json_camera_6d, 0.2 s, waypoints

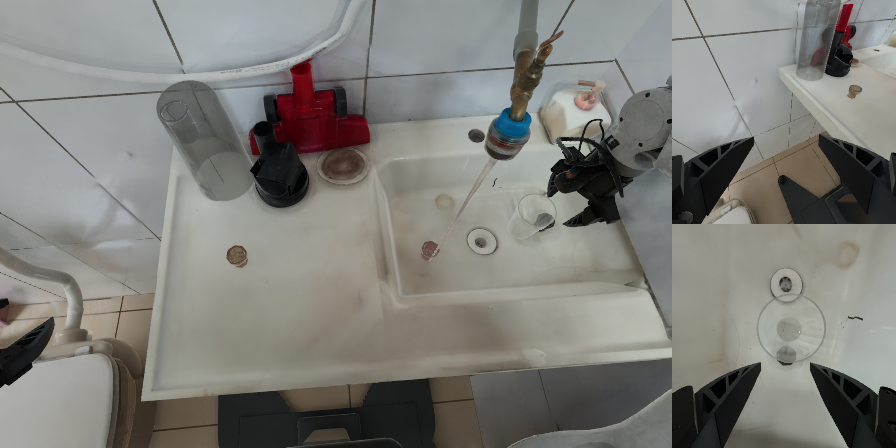R 436 -33 721, -7 45 89, -25 -87 42, 60. L -443 130 532, 28 -43 86, 94 31 -15, 90. Camera 629, 0 -44 -90
{"right": {"position": [0.436, -0.033, 0.721], "rotation": [-0.967, 0.193, -0.169, -0.248, -0.874, 0.418], "gripper": 0.060}, "left": {"position": [-0.443, 0.130, 0.532], "rotation": [0.201, -0.851, -0.486, 0.939, 0.309, -0.153], "gripper": 0.090}}

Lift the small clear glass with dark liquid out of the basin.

{"right": {"position": [0.437, -0.031, 0.727], "rotation": [-0.966, 0.197, -0.168, -0.251, -0.872, 0.420], "gripper": 0.060}, "left": {"position": [-0.443, 0.130, 0.532], "rotation": [0.201, -0.851, -0.486, 0.939, 0.309, -0.153], "gripper": 0.090}}
